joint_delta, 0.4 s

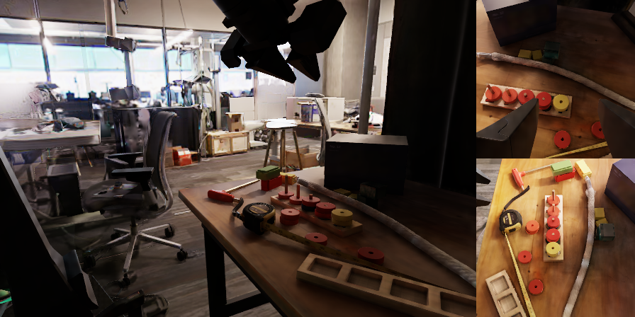R joints 0 77 94 -57 -2 -3, 360 8 272, 77 4 -63, 7 -100 3, 41. Camera 26 -325 249, 54 82 -21, 83 -55 -2

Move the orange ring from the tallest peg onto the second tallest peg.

R543618468561394341508
